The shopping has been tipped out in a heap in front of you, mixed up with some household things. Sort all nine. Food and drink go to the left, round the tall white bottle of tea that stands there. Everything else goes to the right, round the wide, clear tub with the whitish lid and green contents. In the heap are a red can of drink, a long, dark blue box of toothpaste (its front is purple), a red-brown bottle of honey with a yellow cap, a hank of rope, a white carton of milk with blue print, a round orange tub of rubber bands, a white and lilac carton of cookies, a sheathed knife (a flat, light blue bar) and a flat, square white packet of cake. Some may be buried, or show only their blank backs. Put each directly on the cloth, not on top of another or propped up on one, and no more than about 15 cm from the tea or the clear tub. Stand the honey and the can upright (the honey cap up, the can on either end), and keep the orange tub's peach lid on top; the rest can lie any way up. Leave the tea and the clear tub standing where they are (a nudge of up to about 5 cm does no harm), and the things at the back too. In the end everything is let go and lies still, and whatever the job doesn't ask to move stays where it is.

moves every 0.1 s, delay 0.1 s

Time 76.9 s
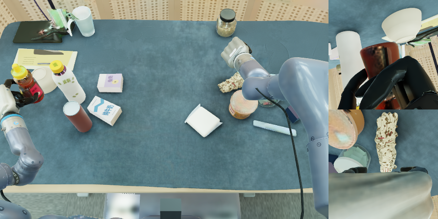C565 R562697388539592502451519585064e562598307 L381695361539545580418479552059e391631265

L498523501503498498490
L500517501
L500515501502500499490
L500514500
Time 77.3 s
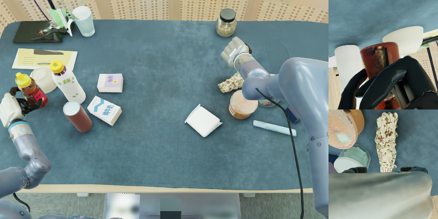C565 R562697388539592502451519585064e562598307 L380704362539540583416479550058e398639267

L500512500
L500509500
L501507500
L501506500501499500490
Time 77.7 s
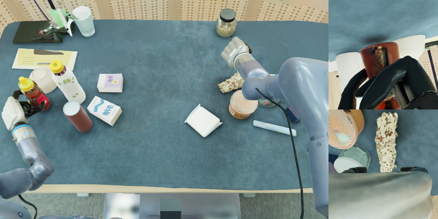C565 R562697388539592502451519585064e562598307 L380709361539540583416479550058e403643268

L500506501
L500507500
L500505500
L501502500501499500538
